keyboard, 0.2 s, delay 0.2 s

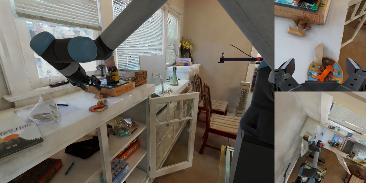R -230 162 634, 24 71 66, 95 -2 -31, 85. Camera 270, -1 28 96, 100 4 0

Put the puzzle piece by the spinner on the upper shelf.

> r1 s1
